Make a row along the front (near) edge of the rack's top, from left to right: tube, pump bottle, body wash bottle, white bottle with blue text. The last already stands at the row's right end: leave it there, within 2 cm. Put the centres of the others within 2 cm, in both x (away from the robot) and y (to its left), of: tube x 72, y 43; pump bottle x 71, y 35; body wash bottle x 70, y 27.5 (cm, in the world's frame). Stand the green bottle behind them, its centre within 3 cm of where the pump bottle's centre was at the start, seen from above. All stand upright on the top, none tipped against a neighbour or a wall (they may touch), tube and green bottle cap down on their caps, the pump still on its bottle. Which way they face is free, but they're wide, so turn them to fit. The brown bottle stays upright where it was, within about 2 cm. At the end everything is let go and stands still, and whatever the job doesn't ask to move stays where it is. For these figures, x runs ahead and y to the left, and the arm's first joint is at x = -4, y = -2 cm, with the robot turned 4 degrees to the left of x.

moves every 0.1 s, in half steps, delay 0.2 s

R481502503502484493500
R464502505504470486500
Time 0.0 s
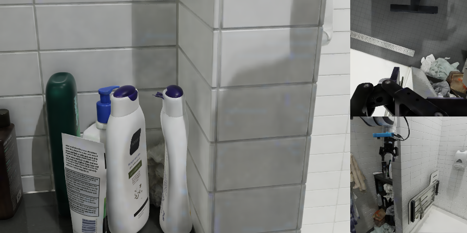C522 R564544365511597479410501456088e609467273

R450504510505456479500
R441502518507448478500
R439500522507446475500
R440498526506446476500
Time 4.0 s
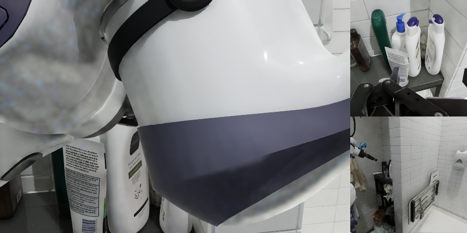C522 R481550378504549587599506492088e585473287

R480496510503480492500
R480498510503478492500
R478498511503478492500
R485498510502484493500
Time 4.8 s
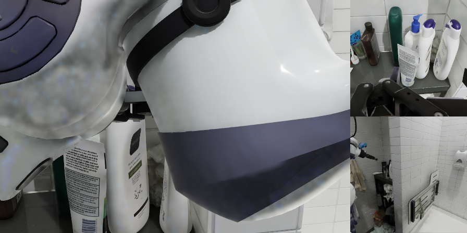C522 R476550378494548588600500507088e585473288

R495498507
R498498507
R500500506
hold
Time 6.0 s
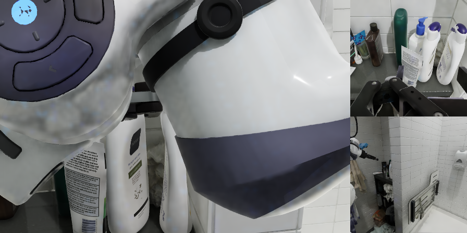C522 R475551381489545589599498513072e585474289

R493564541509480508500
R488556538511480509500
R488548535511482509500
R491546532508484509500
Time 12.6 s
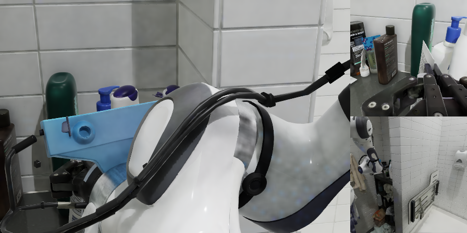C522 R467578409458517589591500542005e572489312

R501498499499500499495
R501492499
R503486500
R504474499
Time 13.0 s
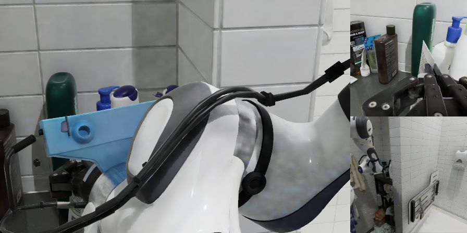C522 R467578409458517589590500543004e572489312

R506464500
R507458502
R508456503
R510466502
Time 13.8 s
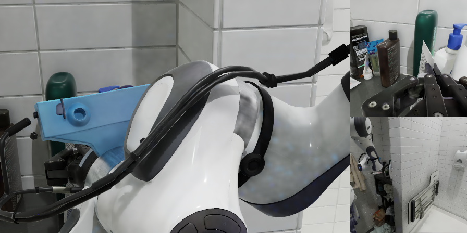C522 R466574408457518589590500543004e573488310

R510486502
R510486502
R508488501
R507494499
R506498495
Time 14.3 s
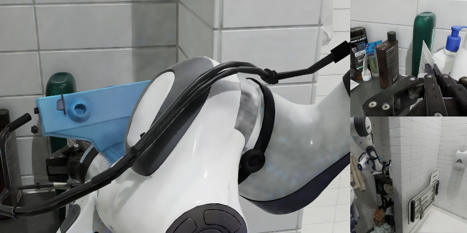C522 R466572409458517589591500543004e574487310

R504502496
R503504495
hold
hold
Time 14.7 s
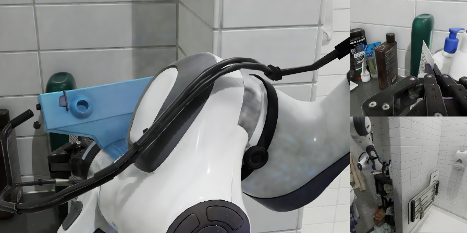C522 R467572409458518589591499542004e574487310

hold
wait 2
R480498502
R464498502501504501496
R437500505501506501496
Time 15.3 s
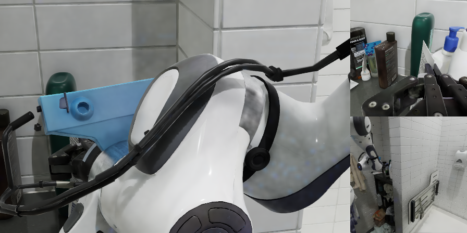C522 R467572408458518589590499543004e574487310

R414502509503510500496
R402510513503510500496
R399520515503510500496
R410526519503508500496
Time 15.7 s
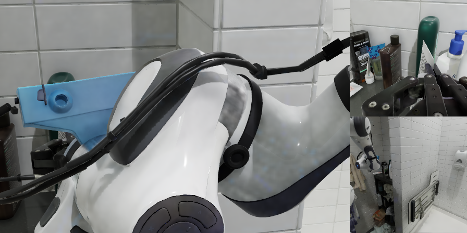C522 R460570407461518590592500539004e571489310

R421528522503508500496
R434526522503506500496
R441524521503506500496
R449526518503506500496
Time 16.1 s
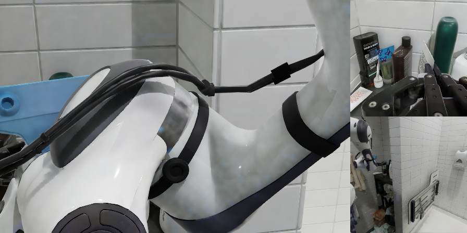C522 R452571407464518591593500537004e566494312

R455526516503506500496
R464526513
R471528512
R475530511
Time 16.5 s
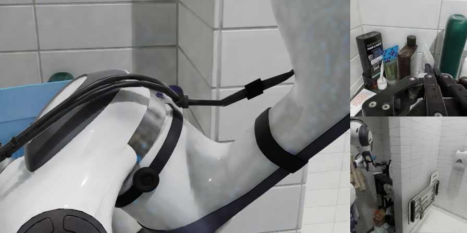C522 R446573408465518592594501535004e563498314

R480528510
R481528509
R481524509
R481522509
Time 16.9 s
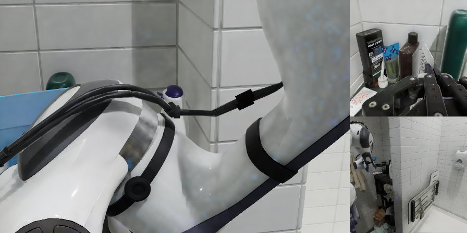C522 R446575408466519592594501535004e562500314

R481518509
R481516509
R481514509
R481514509
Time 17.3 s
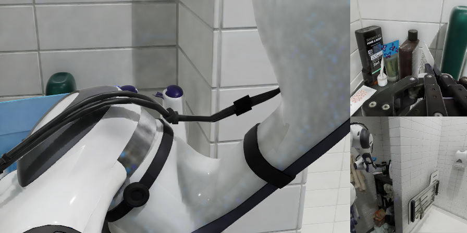C522 R446577408466519592594501534004e561501315

R483512507
R487510506
R494504505
R497502503
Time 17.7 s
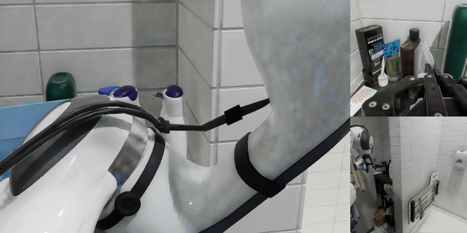C522 R444578409467518593594501533004e560503315

hold
hold
R503502497
R503502497
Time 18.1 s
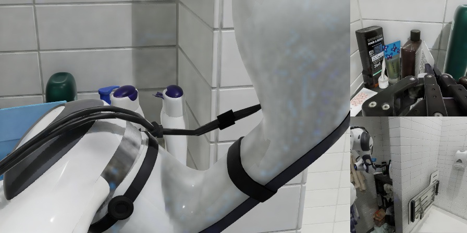C522 R443578410467517593594500533004e558504315

R503502497
R503502497
R503502497
R503502497
R503502497
R503502497499498499540
R503502497499498499540
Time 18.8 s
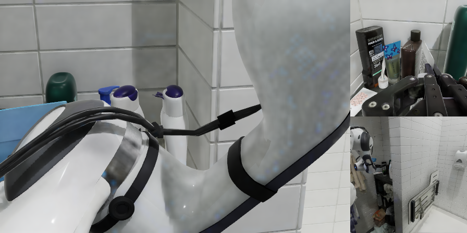C522 R443578410467516593594500534004e558504315

R504502496499500499540
R504498496500500500540
R508494491500496500534
R512490484497492500526
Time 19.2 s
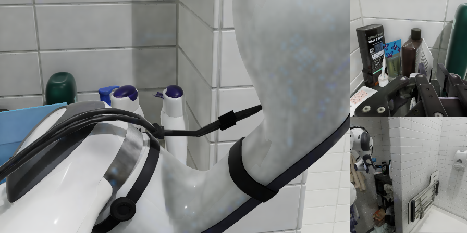C522 R443579409466517593594499534027e559504315

R521486479497490500517
R530482473496490501508
R540480470496494501500
R546478467
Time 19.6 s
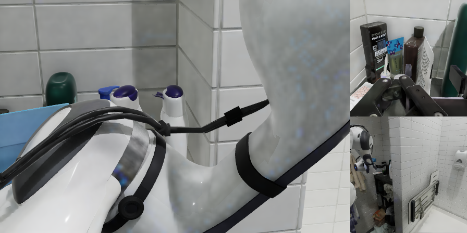C522 R444579407463518591593498538058e560502315

R553476466494504500500
R557474465492510499500
R565474471489518499500
R571474477486526499500
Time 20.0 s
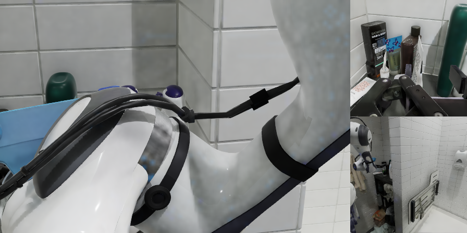C522 R448577404462520590592498539058e563497312

R573474489486534496500
R572476500488540495500
R567478512488546495500
R563484519485548495500
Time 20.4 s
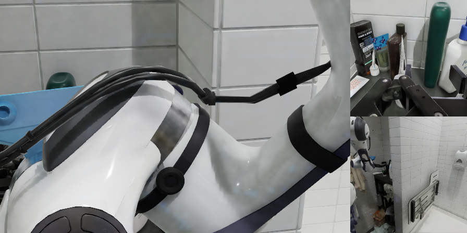C522 R458574402474527593596501527058e567491309

R557486525483550496500
R548486530483550496500
R528492523487538498500
R520500522487534498500
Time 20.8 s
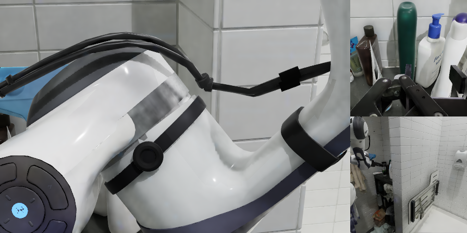C522 R468571406496533594600501504058e567490308

R516510521487532498500
R514512519487532498500
R508514515490528498500
R503514513490526498500
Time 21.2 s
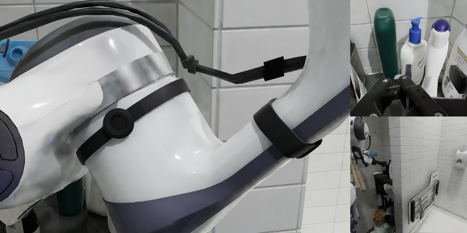C522 R472569409508537593600501491058e567491308

R502514511490524498500
R505514512489524499500
R505512512489524499500
R504512507489520499500
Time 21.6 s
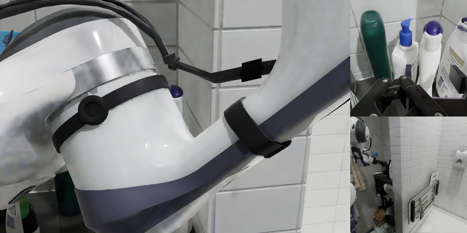C522 R474568411517539591598501481058e565494310

R500514503490516498500
R496516498492512497500
R496516496492510497500
R495516494492508497500
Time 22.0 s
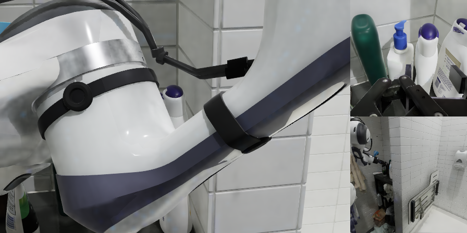C522 R476568413522541589597502475058e563496311

R496514493492508497500
R495510494495506497500
R495508497
R497504500
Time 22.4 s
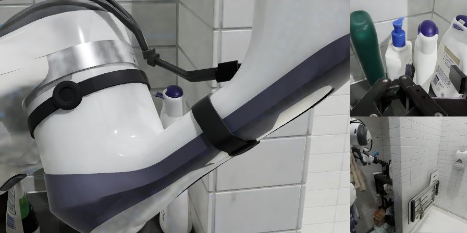C522 R476569412525543587596500472058e562497311

hold
hold
hold
hold
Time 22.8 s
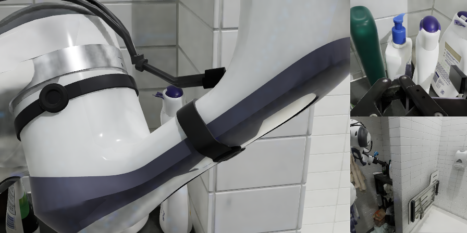C522 R475570412526543586596499471058e561499312

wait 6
R505510509
R508522515
R510530523503500500500
R510538529
R507538532
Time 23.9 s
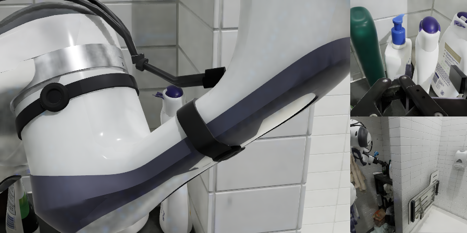C522 R476571413527543586596499471058e561499312

R502534536
R498526540505496503500
R495520542505494503500
R493516546507494505500
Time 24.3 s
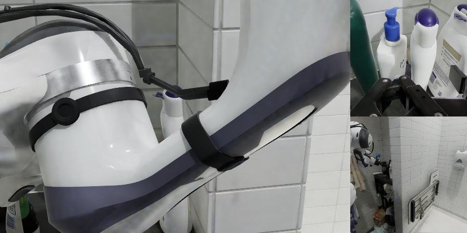C522 R479576416529543585595497469058e560501314

R492512545507494505500
R490510543507494505500
R488510535505494506500
R487508533504494504500
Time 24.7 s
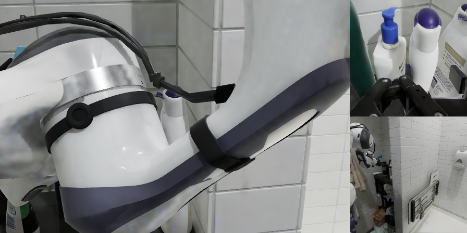C522 R480577420529543586595497470058e561502315

R487506533504494504500
R488506535505492503500
R488506535505492503500
R488506532505492503500
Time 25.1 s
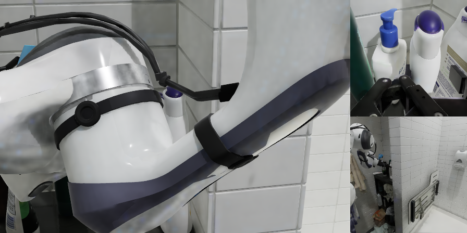C522 R481577423528543586595498470058e561502316

R486506526504494502500
R485506522504494502500
R483506517504494502500
R483506517504494502500
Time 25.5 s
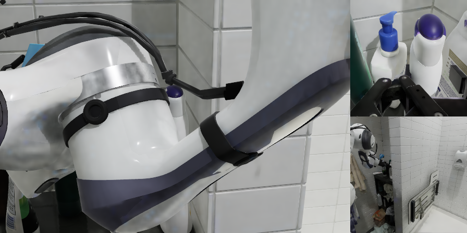C522 R482577425527543586596498470058e561502317

R483506517504494502500
R483506517504494502500
R486506515504496502500
R491504511
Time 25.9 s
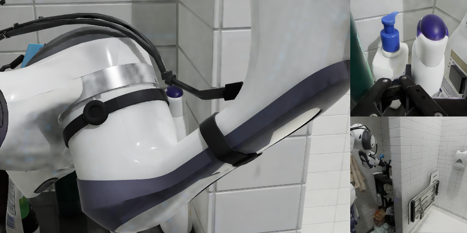C522 R481578426527542587596498471058e561503317

R494502505
hold
hold
R500498497
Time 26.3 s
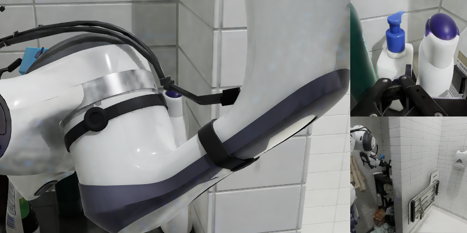C522 R480578427525541588596499473058e561504318

R502498496
R502498496
R502498496
R502498496
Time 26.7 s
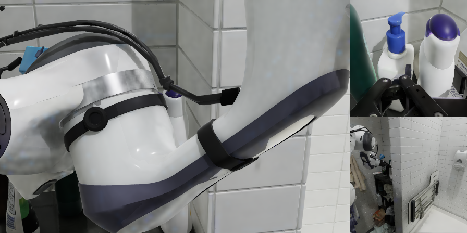C522 R479578428525541588596500473058e561505318

R502498496
R502498496
R502498496
R503498497
R503498497
R503498497
R503498497
R503498497500500500460
R504498499500500500460
R504498499500500500460
R504498499500500500460
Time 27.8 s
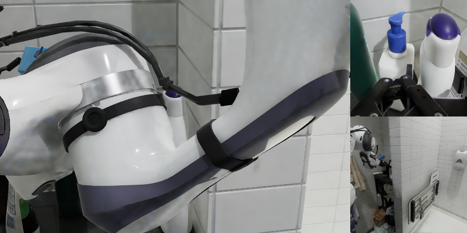C522 R479578427525541588596500473046e560505318

R504498499500500500463
R504496499500500500467
R503490500499500499469
R503482500499500499469
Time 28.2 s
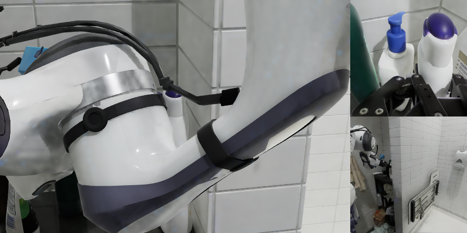C522 R479578427525541588596500473031e561504318

R503472500499500499470
R501462501
R501456501
R501456501
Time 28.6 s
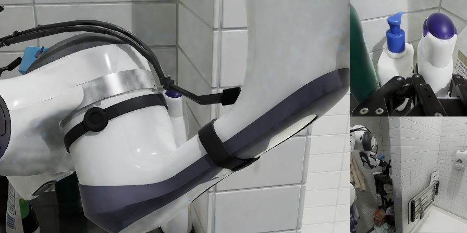C522 R479578427525541588596500473030e561504318

R503464500
R504474499
R504482499
R504486499
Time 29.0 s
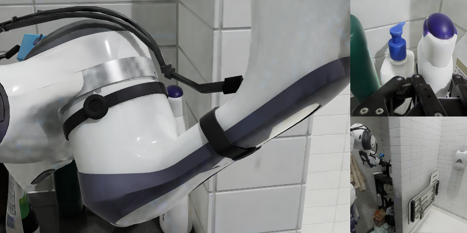C522 R479574427524540588596501473030e561503317

R504486499
R503484500
R503484500
R501488501
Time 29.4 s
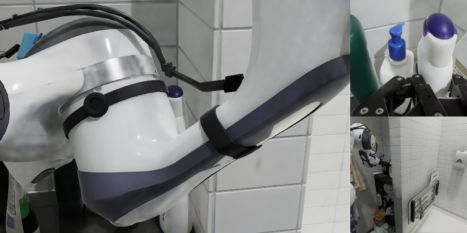C522 R479574427525541588596500473030e562502317

R501494501
hold
hold
R499504501
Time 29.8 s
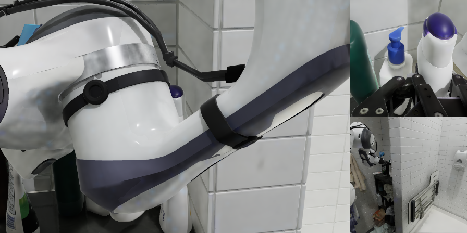C522 R480571427525541588596499473030e562501317

R499504501
R499504501
R499504501
R499504501
R497504503
R497504503
R499504493500496500490
R501502483501494501490
R501500477501488501490
R504498472501482501490
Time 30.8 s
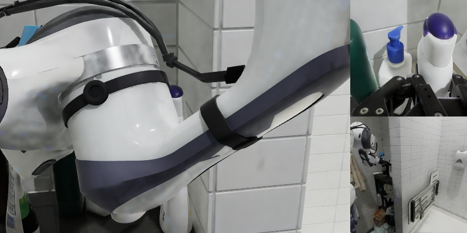C522 R480572427525542587596499473030e562501317

R506490476503474503490
R508484479504468502490
R514486482505466503490
R517490483505466503490
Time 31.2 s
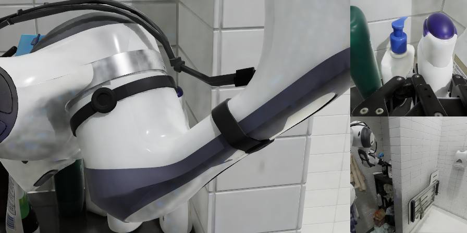C522 R478574424518543588598498481030e565498316

R517500483504472504490
R515508481503478503490
R512506484503484503490
R509506486503490503490
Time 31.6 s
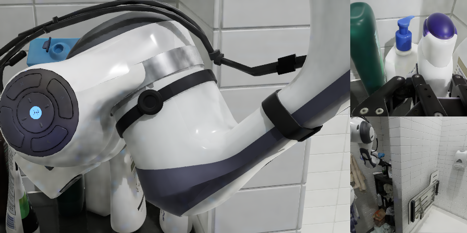C522 R479575423507543590600498494030e569494315

R506506489504492504490
R506500492504494504490
R505500493504494504490
R504500496504494504490
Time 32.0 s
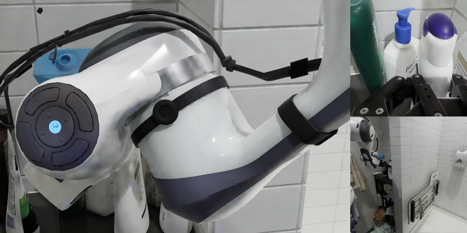C522 R480577422505543590600497496030e570493315

R503500497504494504490
R503502497504494504490
R502500496504494504490
R500500497504494504490
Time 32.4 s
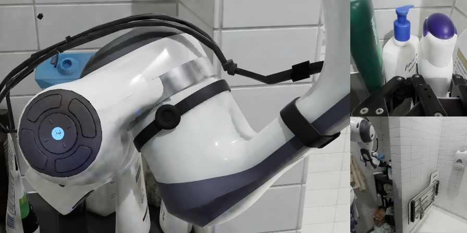C522 R480578422505543590600497496030e570493315

R500500497504494504490
R500500497504494504490
R500500497502494506490
R500500497502494506490
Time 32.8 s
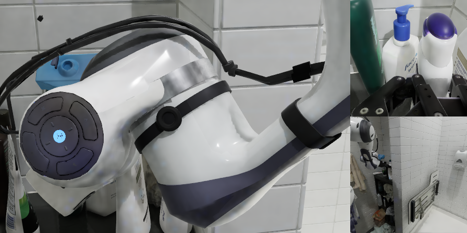C522 R480578422505542590600497496030e570493315

R502500496
R503498492
R502498490
R501498492
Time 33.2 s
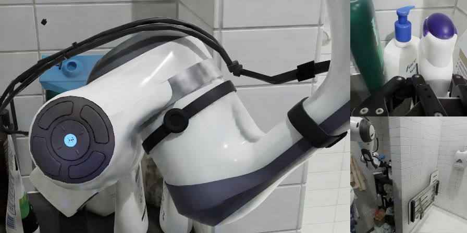C522 R480578423502541591600500498030e570493315

R500498494
hold
hold
hold
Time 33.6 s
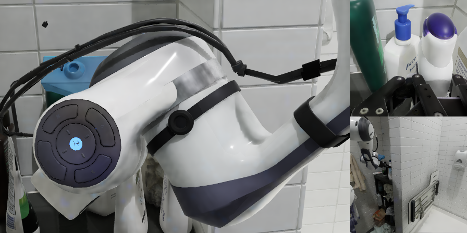C522 R480578421501541591600500499030e570492314

hold
R500498503499502499526
R500498503499502499526
R499498501499500499526
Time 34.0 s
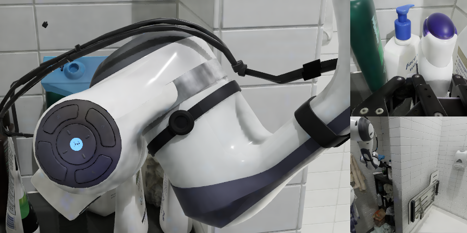C522 R480578421501541591600500499030e570492314

R500502500499500499519
R501510483499502499510
R502512466
R502508451499504499500
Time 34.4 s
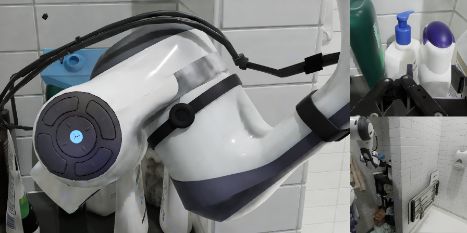C522 R480576422501541591600501499055e571491313

R504500438499508499500
R507494432499510499500
R507490432500510500500
R508486440500508500500
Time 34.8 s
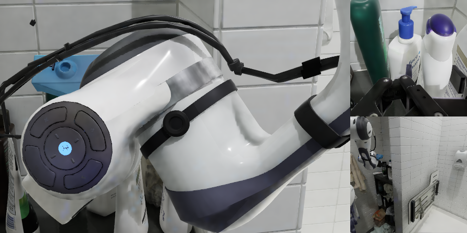C522 R479576415502540591600499498056e570490311

R509486447499508501500
R506484455499508501500
R504482462496508501500
R496474469496508501500
